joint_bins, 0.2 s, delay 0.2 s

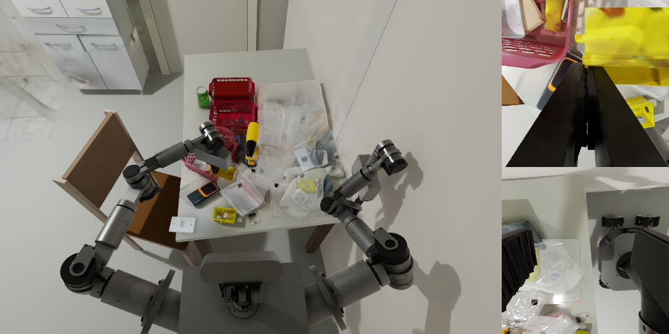R joints 155 -93 -37 -113 -75 148 14, 340 -443 229, -5 1 -100, -100 1 5, 72. L joints 0 86 -25 -48 -80 92 -38, 508 107 167, 4 -1 -100, -42 -91 -1, 1. Camera -148 -11 1242, 53 -3 -85, -4 -100 1

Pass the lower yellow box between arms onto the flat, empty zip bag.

128 128 128 128 128 128 128 254 128 129 129 128 127 128 127 0
